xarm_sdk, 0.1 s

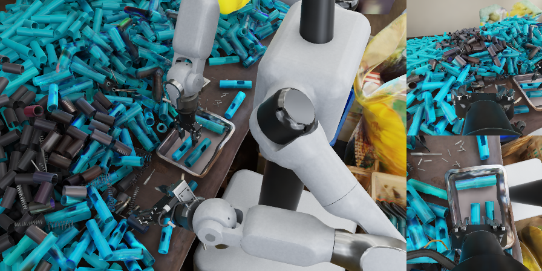R 318 4 22, -1 0 -100, -98 22 1, 41. L 296 316 156, 78 -23 -58, -28 -96 2, 88. Camera -105 830 1217, 26 -57 -78, -91 -41 0
right.set_servo_cartesian([317.8, 3.5, 22.3, 179.6, 0.0, -102.5])
right.set_gripper_position(394)
left.set_servo_cartesian([295.6, 316.5, 156.5, 178.5, -54.6, -14.7])
left.set_gripper_position(850)

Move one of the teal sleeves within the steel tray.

right.set_servo_cartesian([318.9, 4.0, 21.2, 180.0, -0.1, -102.5])
right.set_gripper_position(196)
